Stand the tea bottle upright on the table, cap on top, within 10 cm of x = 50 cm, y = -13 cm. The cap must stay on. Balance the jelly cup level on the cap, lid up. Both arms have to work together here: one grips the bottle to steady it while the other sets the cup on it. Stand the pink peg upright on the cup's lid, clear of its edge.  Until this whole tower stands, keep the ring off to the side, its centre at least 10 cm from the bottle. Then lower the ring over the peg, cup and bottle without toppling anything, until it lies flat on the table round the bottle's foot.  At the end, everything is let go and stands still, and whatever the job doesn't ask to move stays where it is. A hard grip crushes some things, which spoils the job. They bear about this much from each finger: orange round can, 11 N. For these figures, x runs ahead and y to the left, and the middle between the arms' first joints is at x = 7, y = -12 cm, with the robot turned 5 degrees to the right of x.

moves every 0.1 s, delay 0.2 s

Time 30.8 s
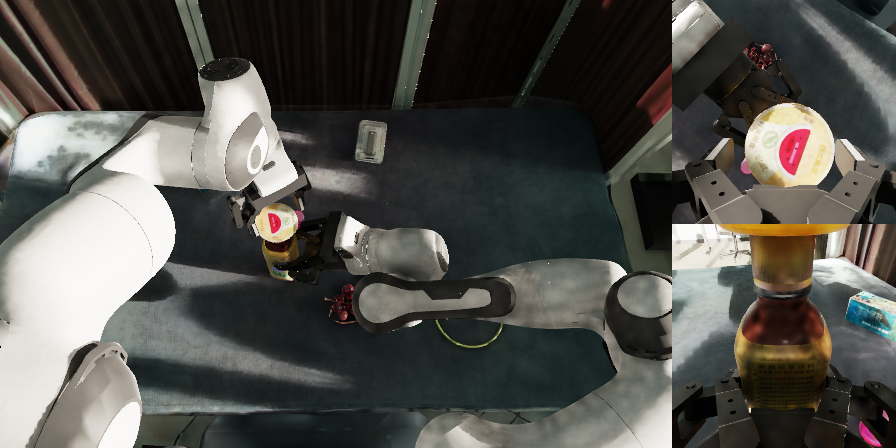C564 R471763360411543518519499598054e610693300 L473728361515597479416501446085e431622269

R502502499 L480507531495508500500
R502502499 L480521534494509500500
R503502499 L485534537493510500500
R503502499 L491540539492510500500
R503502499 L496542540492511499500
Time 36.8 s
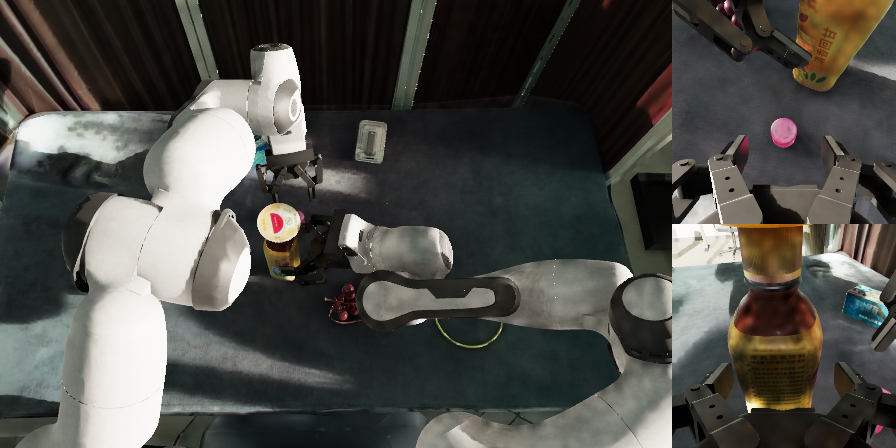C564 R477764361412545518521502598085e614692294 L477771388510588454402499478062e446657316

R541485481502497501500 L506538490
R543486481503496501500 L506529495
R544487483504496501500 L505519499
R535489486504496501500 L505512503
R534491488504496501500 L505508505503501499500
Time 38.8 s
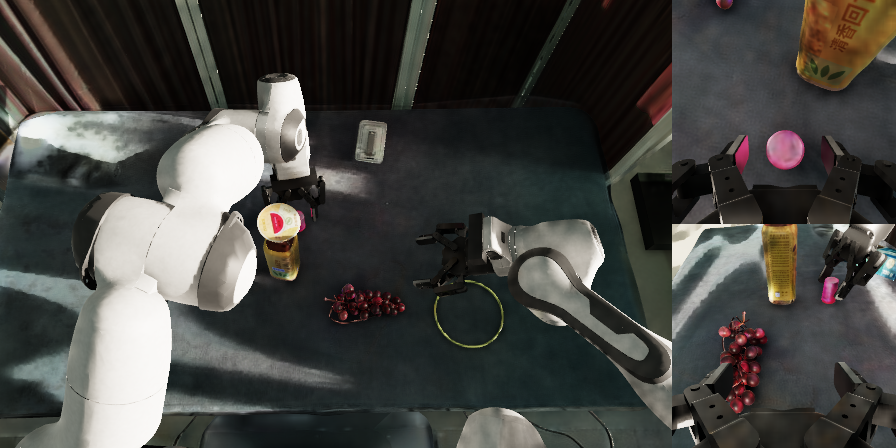C564 R544762353417555507511503599085e631690242 L479782385509589456402500479062e447658316

R537492501504495505500e500504491
R529492502504496505500e500503495
R531493502504496504500
R533494501504495503500
R539494500503495503500
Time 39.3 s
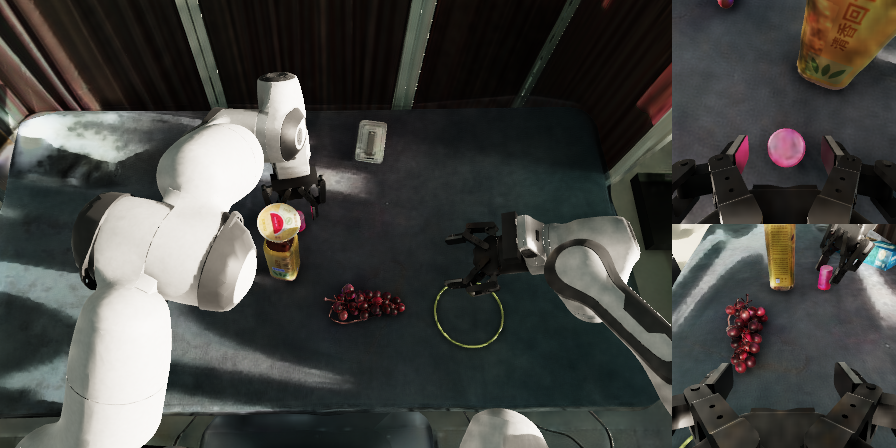C564 R558761353417555506509503600085e631690238 L479782386509589456402500479062e447658316

R531494501503496503500
R534496501503496503500
R535498500504495503500
R539499499504494503500
R531499500504495503500
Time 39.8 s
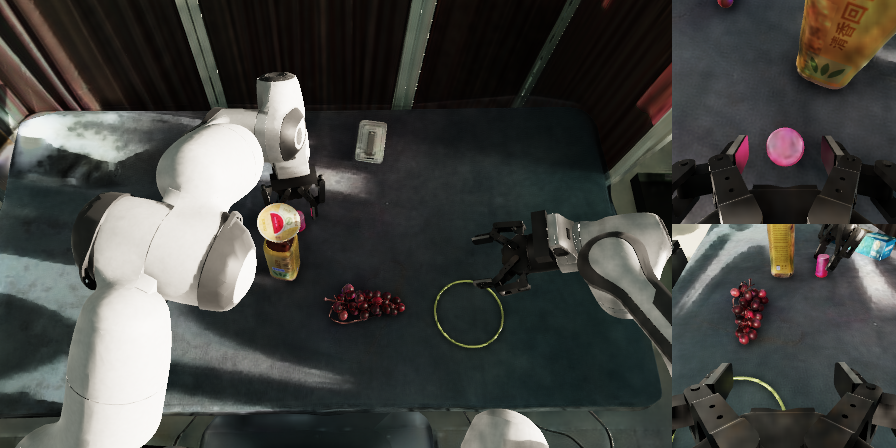C564 R573762353417556503506503600085e631689237 L479782386509589456402500479062e447658316

R523507501503495503500
R514514501503495503500
R508519501503494503500
R505521502503494503500
R502516503503495503500e503517511
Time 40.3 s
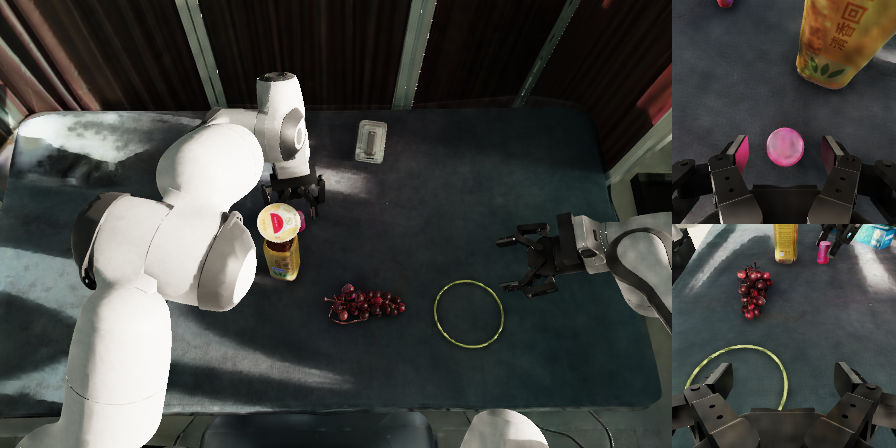C564 R583765352418557502504503600085e631690238 L479781386509589456402500479062e447658316

R497514504503495502500e503518509
R494513504504496502500
R492514504504496502500
R491516504504496503500
R490516505504496503500
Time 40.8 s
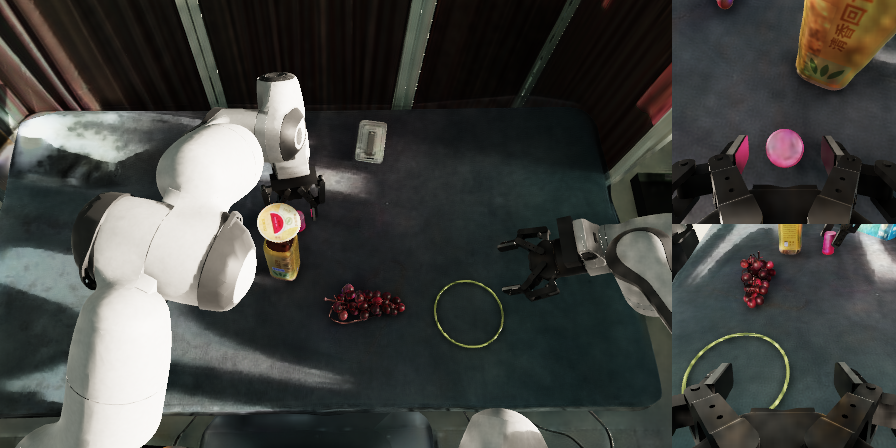C564 R583768352419558499502504600085e631690239 L479781385509589456402500479062e447658316

R490517506505496503500
R491515507505497503500
R492513508505497503500
R494510508505498503500
R494509508506498503500
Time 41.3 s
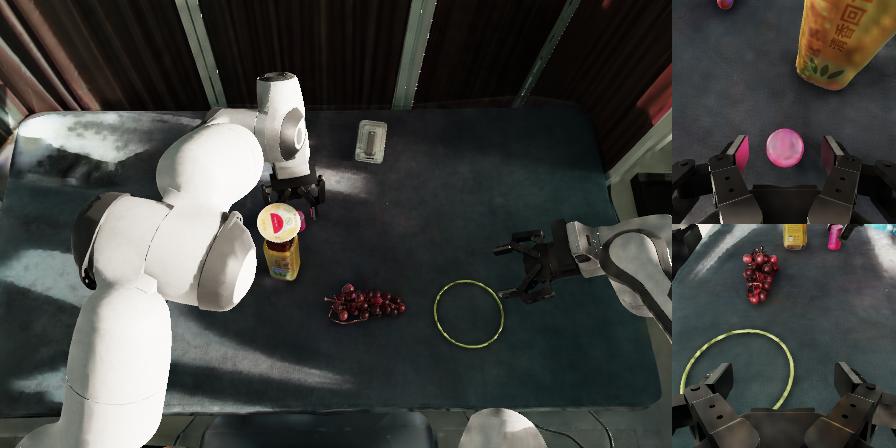C564 R582771351419558497500505600085e631691240 L479781385509589456402500479062e447658316

R495508508506498503500
R495508508506498503500
R495507508504499503500
R495505506503499503500
R497503504
